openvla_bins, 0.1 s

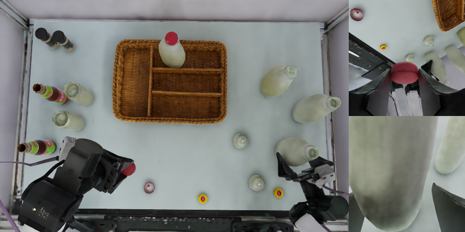R 394 120 914, -30 -93 19, 95 -30 4, 84. L -129 133 704, 25 -13 96, 42 -88 -23, 37. Camera 1008, 0 -11 -99

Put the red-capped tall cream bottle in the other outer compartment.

128 128 128 128 128 128 255 128 128 128 128 128 128 80
